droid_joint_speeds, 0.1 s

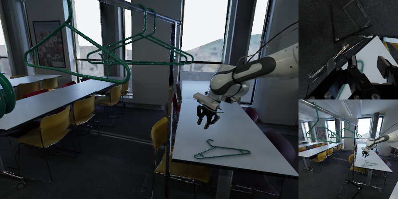R joints -7 4 2 -116 14 132 74, 618 -17 305, 21 16 -97, 98 4 22, 42. Camera 56 728 710, 79 -55 -28, -57 -82 1

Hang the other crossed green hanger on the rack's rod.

[0.01, 0.27, -0.07, 0.18, -0.34, -0.03, 0.37, 0.52]
